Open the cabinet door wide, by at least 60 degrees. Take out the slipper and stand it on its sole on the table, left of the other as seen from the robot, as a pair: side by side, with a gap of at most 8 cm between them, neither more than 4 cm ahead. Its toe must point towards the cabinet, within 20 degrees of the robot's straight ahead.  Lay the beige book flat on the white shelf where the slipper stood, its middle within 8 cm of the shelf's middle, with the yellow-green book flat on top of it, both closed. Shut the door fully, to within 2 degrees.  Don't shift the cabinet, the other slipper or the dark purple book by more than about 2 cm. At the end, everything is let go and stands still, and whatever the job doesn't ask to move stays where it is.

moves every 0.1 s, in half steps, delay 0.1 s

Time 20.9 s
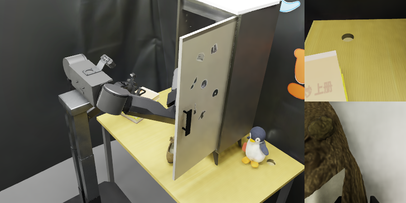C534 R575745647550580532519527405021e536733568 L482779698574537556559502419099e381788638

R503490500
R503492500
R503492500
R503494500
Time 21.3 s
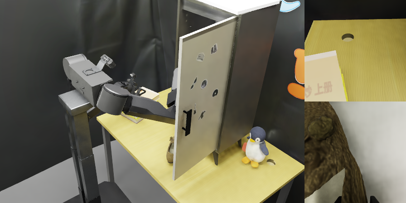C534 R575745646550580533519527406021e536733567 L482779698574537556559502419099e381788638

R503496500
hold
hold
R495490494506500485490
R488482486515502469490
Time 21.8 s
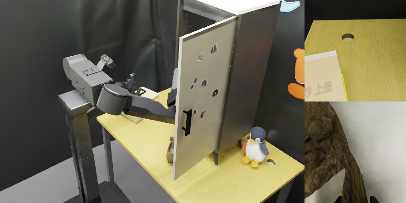C534 R575744646551580533519527406021e536733567 L482779698574537556559502419099e381788638

R473490483518500466490
R466512482516498472490
R459512475517498473490
R453506466518500471490
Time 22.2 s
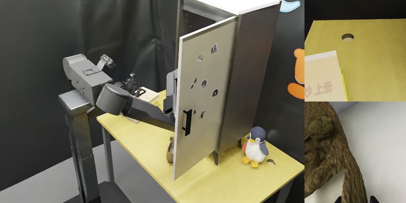C534 R572738644572556541526532409021e533742562 L482779698574537556559502419099e381788638

R441524462512496484490
R433542466505494496490
R434542464502496497490e456566465
R451534479e457558478
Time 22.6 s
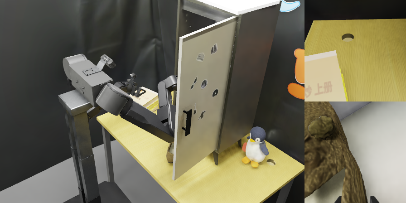C534 R563739636578543545531536412021e527753555 L482779698574537556559502419099e381788638

R447548481502494507490
R441542479504494505490
R432536470503494502490
R448538479499494504490e451550479
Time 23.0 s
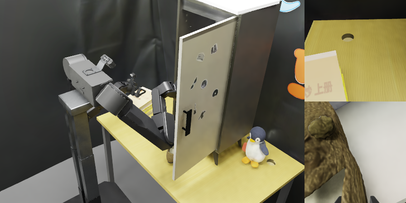C534 R554745631577542548533537413021e520762550 L482779698574537556559502419099e381788638

R451540476498496503490e442556478
R446542468502500507490
R428546472502494507490
R447534481502496504490e445542477
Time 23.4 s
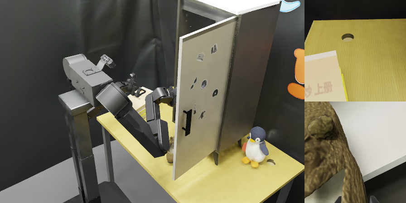C534 R545751626576542549535537414021e512770545 L482779698574537556559502419099e381788638

R445536480499494504490e437544474
R440540474501496506490
R432544468504496505490
R449534478502496504490
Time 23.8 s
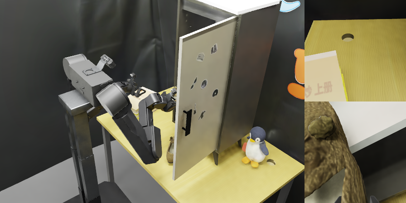C534 R535756621575542551537537415021e503776540 L482779698574537556559502419099e381788638

R445536480500494507490
R441538472499496504490e430530461
R430546464499494504490e416532449
R444546471499496509490
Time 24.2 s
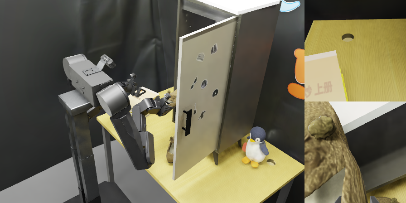C534 R526761616574540553539538416021e494780533 L482779698574537556559502419099e381788638

R445534480500496507490
R442530478500496503490
R424552469499492509490
R442546475497494508490
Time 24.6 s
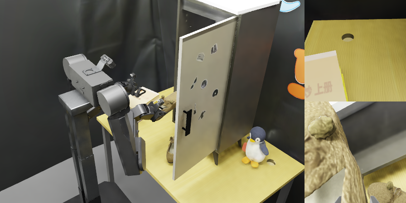C534 R517766611574540555540539417021e484783526 L482779698574537556559502419099e381788638

R453546480494494508490e449504458
R452552485495494506490
R437572478492494514490
R453558480492496511490
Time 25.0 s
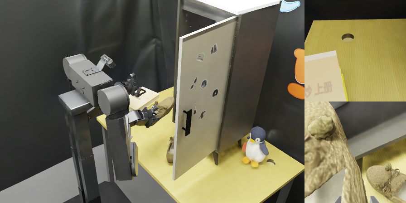C534 R508774608571542556542539418021e475784518 L482779698574537556559502419099e381788638

R468562499487494511490
R477578511483494513490
R474594516481494516490
R479568509485496511490
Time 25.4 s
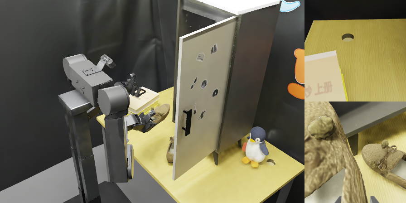C534 R504782607567549556543537417021e471784514 L482779698574537556559502419099e381788638

R484566515486496512490
R486572527484496515490
R491584533481496516490
R496556526489498509490e488510526
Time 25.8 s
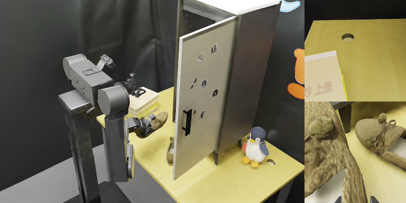C534 R501796609561560552543531415021e471784516 L482779698574537556559502419099e381788638

R492560521487496511490e486510522
R491572523485498514490
R494586525481498516490
R496560522486498512490
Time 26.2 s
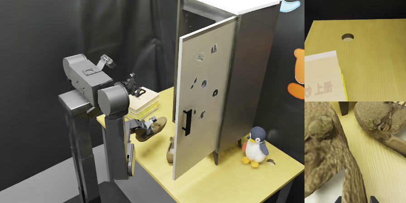C534 R501808615555569548544525414021e471786522 L482779698574537556559502419099e381788638

R501556523487498511490
R498566526486498512490
R498582530482498514490
R495558521487498511490
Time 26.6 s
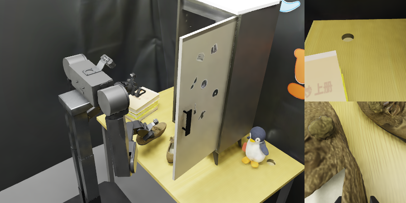C534 R501819619549576542545520413021e474787528 L482779698574537556559502419099e381788638

R516544526492500507490
R532540538495500506490
R532532534496502505490
R527532524
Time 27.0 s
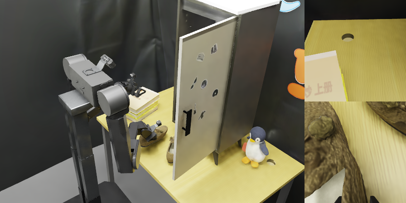C534 R506827625546580539546517413021e476787534 L482779698574537556559502419099e381788638

R517540520498502506490
R509546514495502506490
R500540507
R489528502e476506505
